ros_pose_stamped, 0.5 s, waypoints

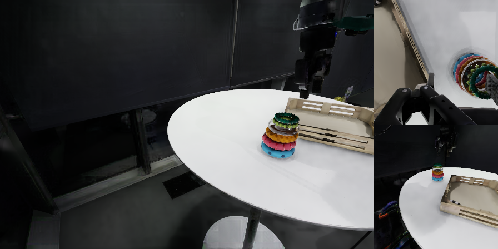R 531 17 184, -16 -2 -99, -7 100 0, 70. Camera 284 561 360, 77 -43 -47, -51 -86 -4
pose: {position: {x: 0.5309, y: 0.0174, z: 0.1843}, orientation: {x: 0.035, y: -0.996, z: 0.005, w: 0.083}}
gripper: {position: 0.0697}

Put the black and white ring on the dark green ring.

pose: {position: {x: 0.5178, y: -0.0559, z: 0.1626}, orientation: {x: 0.112, y: -0.968, z: 0.000, w: 0.224}}
gripper: {position: 0.0602}
